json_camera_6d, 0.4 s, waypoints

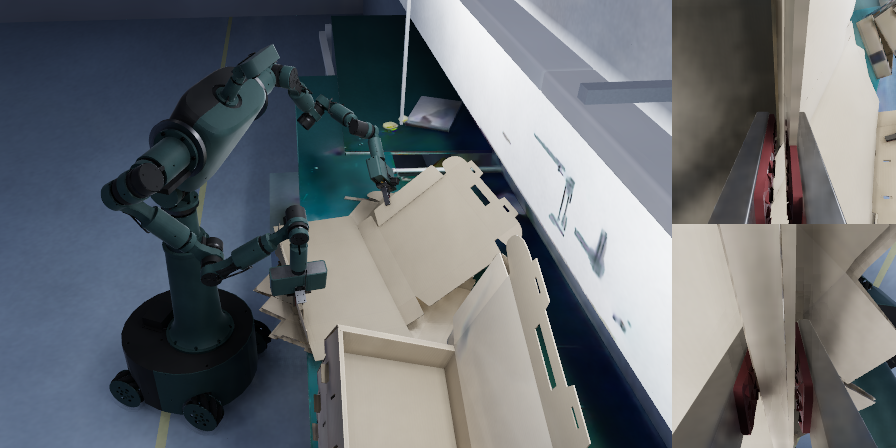R -109 220 1827, -6 67 74, -97 13 -19, 11. L 175 -73 2153, 17 90 -39, -44 -29 -85, 4. Camera 1277, 0 -83 -56
{"right": {"position": [-0.109, 0.220, 1.827], "rotation": [0.225, 0.727, -0.649, -0.973, 0.130, -0.192], "gripper": 0.011}, "left": {"position": [0.175, -0.073, 2.153], "rotation": [0.884, -0.315, -0.345, -0.435, -0.288, -0.853], "gripper": 0.004}}

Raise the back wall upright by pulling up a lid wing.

{"right": {"position": [-0.128, 0.213, 1.839], "rotation": [0.118, 0.738, -0.664, -0.993, 0.069, -0.099], "gripper": 0.000}, "left": {"position": [0.183, -0.074, 2.129], "rotation": [0.772, -0.375, -0.514, -0.617, -0.244, -0.748], "gripper": 0.000}}
